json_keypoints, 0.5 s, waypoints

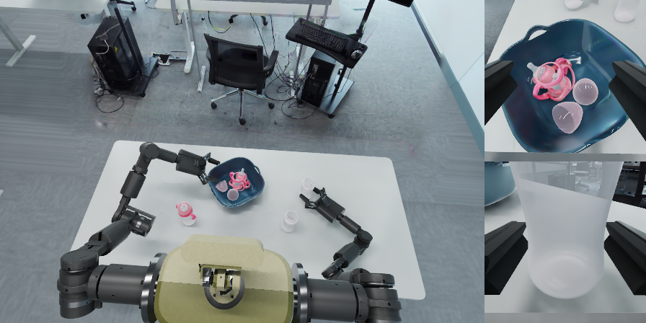R 541 -333 51, 70 68 -21, 70 -72 1, 64. L 537 109 199, 9 -80 -59, -99 -3 -12, 75. Camera -80 -42 1289, 53 3 -85, 7 -100 1
{"right": {"points": [456.8, -414.7, 75.5, 511.7, -302.9, 50.0, 570.3, -362.9, 51.0]}, "left": {"points": [526.6, 204.9, 270.0, 490.2, 107.7, 193.3, 584.7, 110.2, 204.4]}}

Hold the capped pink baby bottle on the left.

{"right": {"points": [456.8, -414.6, 69.1, 513.0, -304.1, 43.4, 569.4, -362.2, 44.4]}, "left": {"points": [526.7, 204.7, 270.2, 489.2, 107.5, 193.3, 585.8, 110.0, 204.5]}}
